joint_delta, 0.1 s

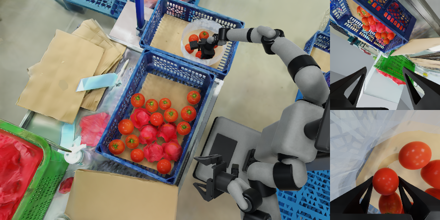R joints -43 43 -66 -45 46 17 -37, 453 -380 54, 24 28 -93, 54 -84 -11, 59. L joints 47 68 126 -141 26 -38 -87, 279 266 552, 78 1 -63, -35 83 -43, 89. Camera 366 327 1448, 10 -23 -97, -92 -40 0

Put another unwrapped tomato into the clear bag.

R495506495490504503503513
